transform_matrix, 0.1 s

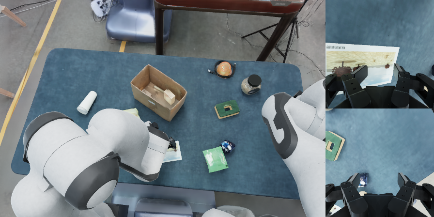R 396 -434 240, 0 1 -100, -64 -77 -1, 70. L 325 -24 26, 8 -50 -86, 39 -78 49, 50. Camera 66 -10 1087, 40 3 -92, 10 -100 1
right matrix: 0.769 -0.640 0.000 0.396 -0.640 -0.769 0.007 -0.434 -0.005 -0.005 -1.000 0.240; gripper: 0.070
left matrix: 0.917 0.389 0.083 0.325 0.377 -0.782 -0.497 -0.024 -0.129 0.487 -0.864 0.026; gripper: 0.050

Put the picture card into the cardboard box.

right matrix: 0.769 -0.640 -0.001 0.396 -0.640 -0.769 0.009 -0.434 -0.007 -0.006 -1.000 0.240
left matrix: 0.919 0.386 0.085 0.318 0.374 -0.781 -0.500 0.001 -0.126 0.491 -0.862 0.027
